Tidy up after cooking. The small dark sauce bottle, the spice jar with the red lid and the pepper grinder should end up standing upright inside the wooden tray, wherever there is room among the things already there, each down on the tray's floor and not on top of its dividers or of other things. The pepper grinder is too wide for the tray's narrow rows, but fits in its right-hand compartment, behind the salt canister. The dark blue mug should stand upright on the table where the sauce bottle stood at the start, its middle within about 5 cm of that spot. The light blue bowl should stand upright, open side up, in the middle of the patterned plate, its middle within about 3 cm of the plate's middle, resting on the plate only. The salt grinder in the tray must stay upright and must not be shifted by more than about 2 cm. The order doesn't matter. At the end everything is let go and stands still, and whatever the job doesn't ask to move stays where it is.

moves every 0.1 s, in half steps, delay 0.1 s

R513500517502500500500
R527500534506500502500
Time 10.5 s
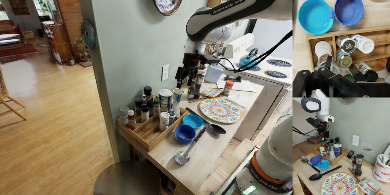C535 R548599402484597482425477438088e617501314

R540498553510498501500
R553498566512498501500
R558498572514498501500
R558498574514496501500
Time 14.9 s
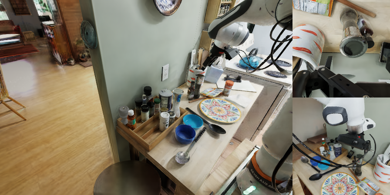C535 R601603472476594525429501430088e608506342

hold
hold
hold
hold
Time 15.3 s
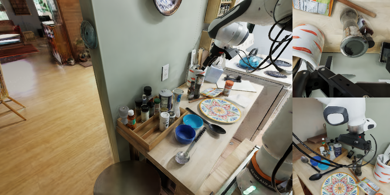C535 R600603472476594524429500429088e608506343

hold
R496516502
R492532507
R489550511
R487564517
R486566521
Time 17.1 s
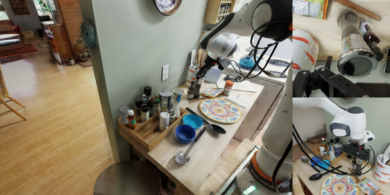C535 R596621475475594522430498429088e602511353

R501502510506502498460
R501500510506502500460
R501500510506502500460
R500500506504500500460
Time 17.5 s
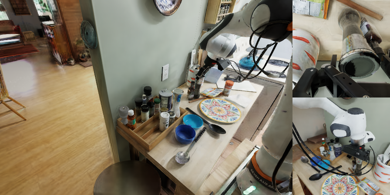C535 R596622476475594523430499429070e602511354

R500502502502500498460
R500502500502500498460
R500502500502500498460
R502502498500500498460
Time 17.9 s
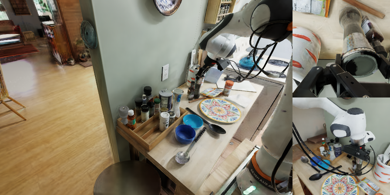C535 R596621477475594524429500429063e602511354

R504502496
R504502496
R504502496
R504502496
R504502496
R504502496
R504502496
R508492499
R512482505
R518464503
R524446500
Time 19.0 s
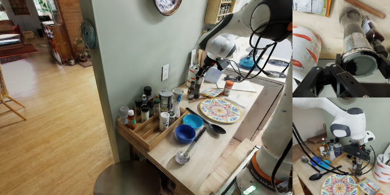C535 R596621477476594524430500429063e602511354

R526416476
R522386452
R506372427499500508490
R495372408499500510490
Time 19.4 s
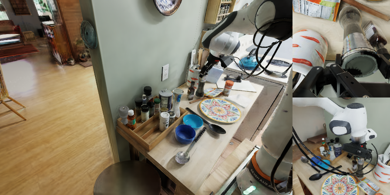C535 R602615476480595524430503429063e604509350

R472392402499500510490
R456412401499500510490
R439434408497500508490
R427448417497500508490
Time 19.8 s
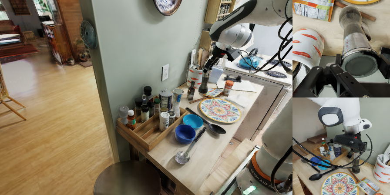C535 R601603466479594525430503429063e611504337

R420456428497500508490
R419460436498500506490
R418460448
R417462460
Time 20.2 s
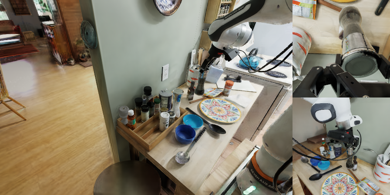C535 R591600457478595523430501428063e614502329

R414464477502502506490
R415466491502504506490
R416470506
R417472516
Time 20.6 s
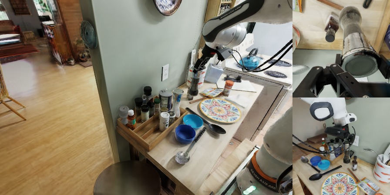C535 R579598454477594523430500428063e614502327

R418474530
R419476542
R418480553
R416482557
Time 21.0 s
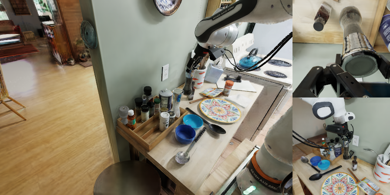C535 R568597455476594524430500428063e611502329

R414482559
R412480559
R410478557
R408478555
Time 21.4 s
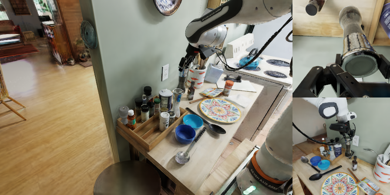C535 R558598460477594524430502428063e606504335

R405480545
R403482540
R402486524498502504490
R403488514498502504490
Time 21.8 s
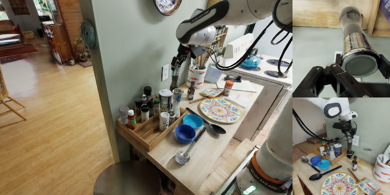C535 R547599465478594525430502428063e600506341

R424486508498502504490
R438486501
R450486498
R454484496
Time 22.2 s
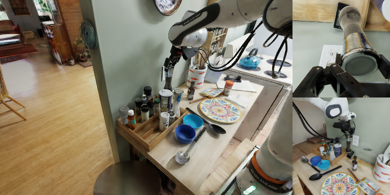C535 R537601464477594524431501428063e597508343

R458484495
R466482499
R472482500
R476482500
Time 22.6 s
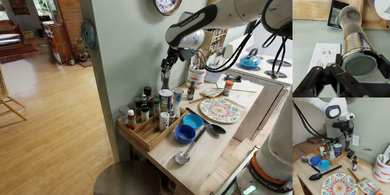C535 R533601463477594523431501428063e595508343

R476482498
R473484494
R471486492
R475486492
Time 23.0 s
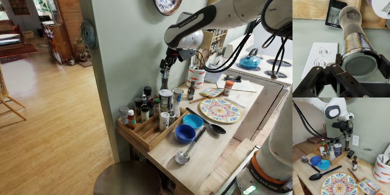C535 R531602462477594523430501428063e595508343

R482484495
R486482499
R490480501
R490480503
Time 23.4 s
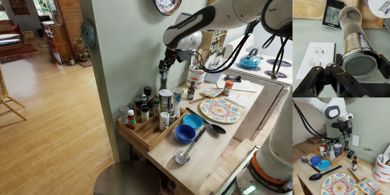C535 R529602461477594523431501428063e595508343

R490480503
R492480501
R494482500
R496484500
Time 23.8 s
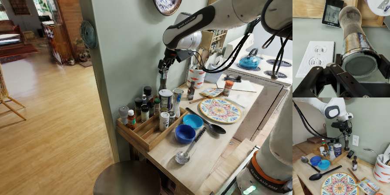C535 R529602461476594524430501429063e595508343

R500490500
R504494498
R504500498
R504502496
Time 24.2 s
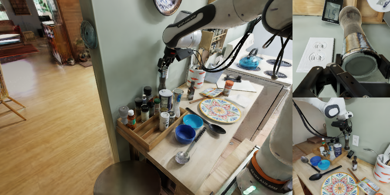C535 R528600462476594525429501429063e595508343

R504502496
R502502494
R502502496
R502502496
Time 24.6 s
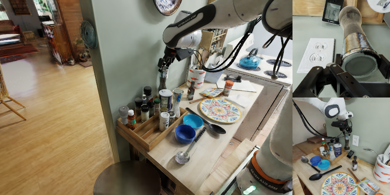C535 R528600461476594525429501429063e595508343

hold
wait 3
R487502487
R474504474
R461506459
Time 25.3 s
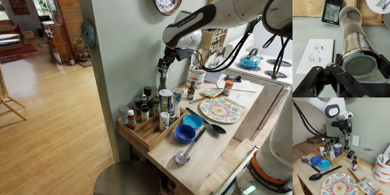C535 R528600461476594524430501429063e595508342

R454508447
R451512442
R451514442
R466528452
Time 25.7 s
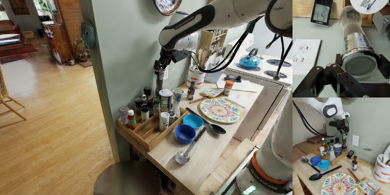C535 R521601454477595523430500428063e594507341

R477540464
R492554479504502504490
R499560490504504504490
R502548498
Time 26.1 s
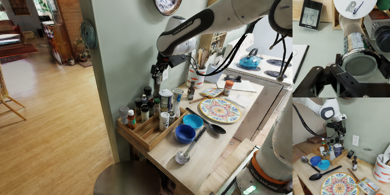C535 R517606448477595523430500428063e594507339

R498548500
R494548502
R492548505
R492544505
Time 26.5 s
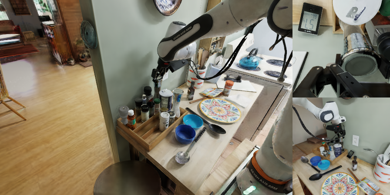C535 R519611447477595523430501429063e593507340

R490540505
R490536505
R490532505
R490532505500502506490
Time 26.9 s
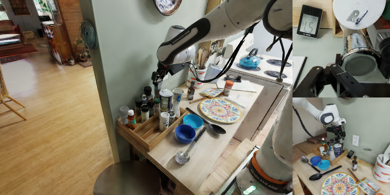C535 R519615447478595524430502429063e592508341

R490532505500502506490
R490530505500502506490
R490526505502500506490
R490520507502500506490
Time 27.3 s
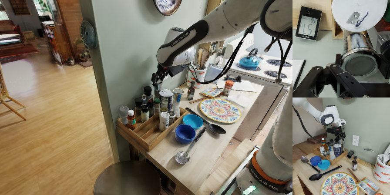C535 R519617447478595523429501429063e591508342

R490516507502500506490
R490514507502500506490
R490514507502500506490
R492512507
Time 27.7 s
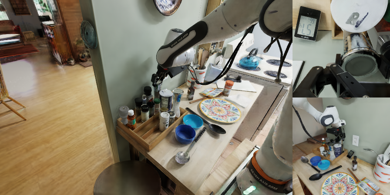C535 R518618447478595524429501429063e591509342

R496510506
R500504504
R502504502
R500504502
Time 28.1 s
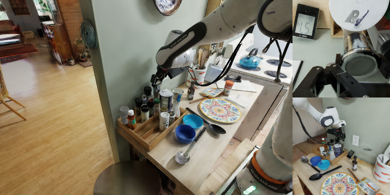C535 R517619448476594524429500429063e590509343

R500504502
R502504500
R502504500
R502504500
R502504500
R502504500
R502504500
R502504500
R502504500498500500516
R502504500498500500516
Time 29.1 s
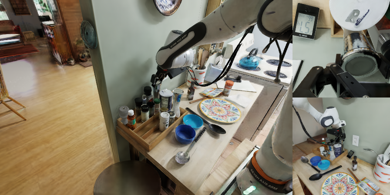C535 R517619448476594525429500429063e590509343

R502502500498500500516
R500500498498500500510
R501472492
R505446488
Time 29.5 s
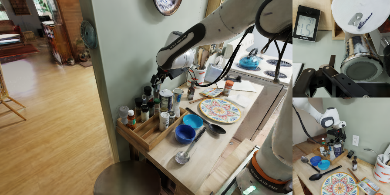C535 R518620448476594524429500429079e590509343

R523428486
R541416483
R563428487498500498477
R582444492498500496477
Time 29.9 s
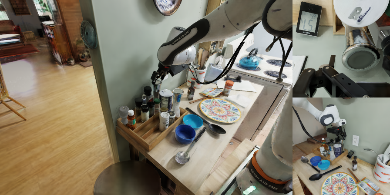C535 R519613449474593525429500429078e593508341

R592464495496502494480
R596476497496506494490
R592482497494508494500
R590484497494508494500
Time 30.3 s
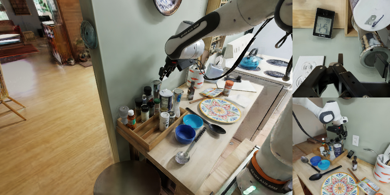C535 R531609452475594526427500431056e598506338

R588486499494506494500
R588486499494506494500
R588486501494506494500
R586488499494506494500
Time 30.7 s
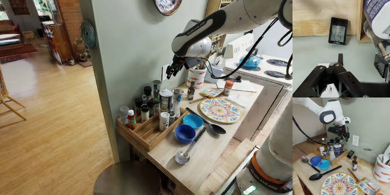C535 R542609455478594525424500435056e600505338

R584488499494506494500
R584490499494506494500
R584490501494506494500
R584492501494506496500
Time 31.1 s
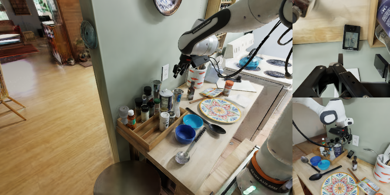C535 R554609458480595525422500438056e602505338

R585492503494506496500
R583492504494506496500
R581494504492508497500
R577496506492510497500
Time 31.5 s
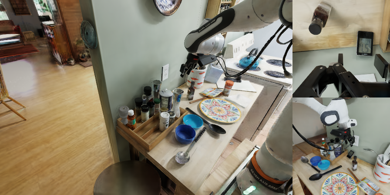C535 R566609462483595525419501441056e604505339

R575498510492510497500
R571500513492508497500
R551500510494504496500
R543502513494502498500
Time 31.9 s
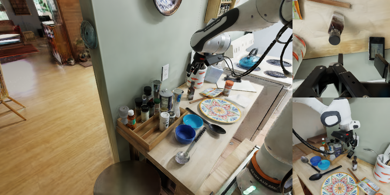C535 R577610463485596524417501445056e605505339

R535504513
R531504514
R529504512
R521502508
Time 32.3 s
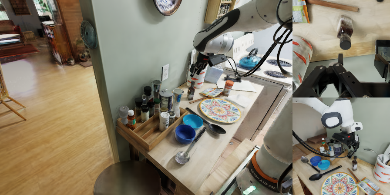C535 R583612465486596524416501445056e606505341

R515502509
R511504507
R511506509
R511508509
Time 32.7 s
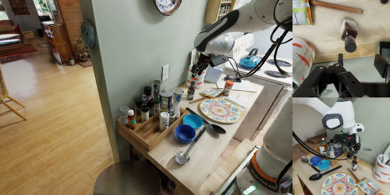C535 R585613466486596523416501445056e605506342

R511508511
R507504510
R505498508
R503494508
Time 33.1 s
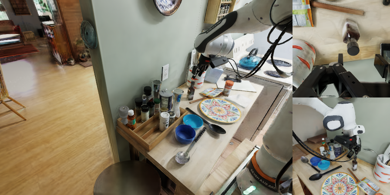C535 R587615467486596522417500445056e605506343

R502492506
R502492506
R502492506
R500494504
R500496500
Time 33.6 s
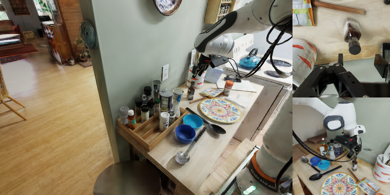C535 R587615468486596523416501445056e605507344

hold
hold
hold
hold
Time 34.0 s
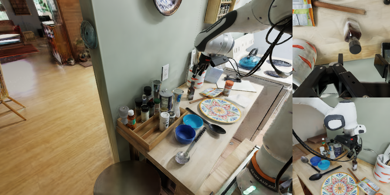C535 R587614468486597522416500445056e604507344

hold
R494520500
R492538501
R490556505
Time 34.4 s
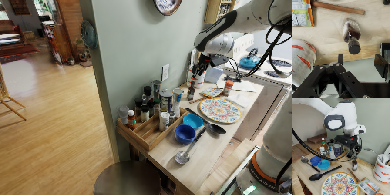C535 R587615467485597521416499445056e604507345

R493562511
R495556514
R495548514
R495536514506500498500
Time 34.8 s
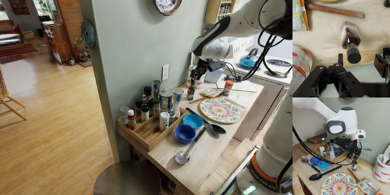C535 R586623467485597519417498445056e602509349

R495528514506500500500
R495522514506500500500
R495516514506500500500
R497514514506502500500
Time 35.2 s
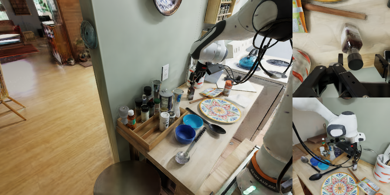C535 R585628468485597519417498445056e600510351

R497516514506502500500
R497516514506502500500
R499514512506500500500
R499508512506500500500
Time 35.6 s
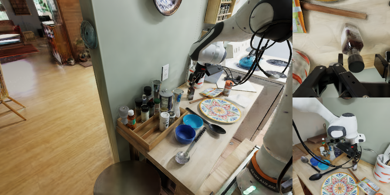C535 R585630469486597519417498445056e599511353

R501504512506500500460
R501500510506502500460
R501498510506502500460
R501498508506502500460
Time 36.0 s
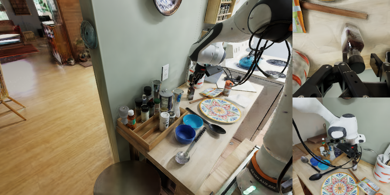C535 R584631469486597519417499445038e598512353

R502500506504502500468
R502502502504502500474
R504502500502502500474
R502502498502502500474
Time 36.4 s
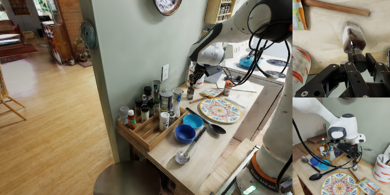C535 R584631470486597521417500445027e599512354

R502502496
R502502494
R502502494
R502502494
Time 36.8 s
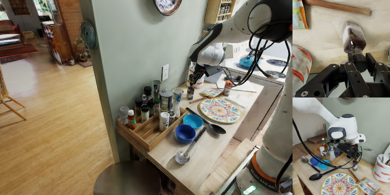C535 R584631471486597522416500445027e599512354

R501500492
R501500492
R501500492
R502500494
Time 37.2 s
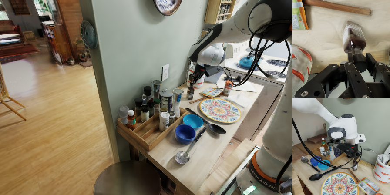C535 R584631471486596522416501446027e599512353

R500478494
R498454494
R497414492
R495374492
